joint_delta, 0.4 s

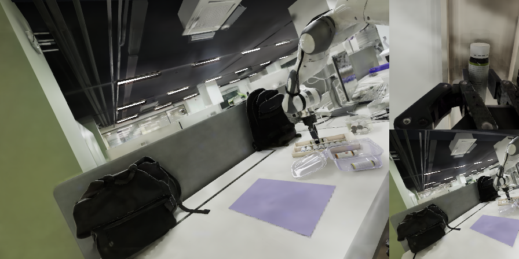R joints -31 53 -7 -86 10 138 -65, 563 -418 27, -2 0 -100, -38 93 1, 22. Camera 53 587 430, 88 -47 -6, -45 -80 -39

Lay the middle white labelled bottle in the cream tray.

R494515505516501507497478
